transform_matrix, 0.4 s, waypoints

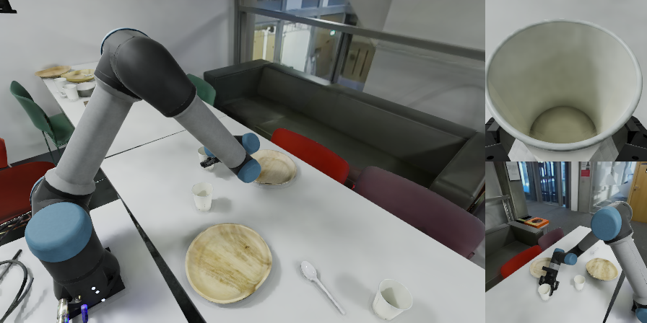R 539 290 40, -20 74 -64, 97 26 0, 64. Camera 87 -523 735, 49 63 -60, 80 -60 3
matrix: -0.165 0.966 -0.197 0.539 0.621 0.257 0.741 0.290 0.767 0.000 -0.642 0.040; gripper: 0.064

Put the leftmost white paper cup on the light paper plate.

matrix: -0.161 0.967 -0.199 0.538 0.621 0.256 0.740 0.290 0.767 -0.005 -0.642 0.064
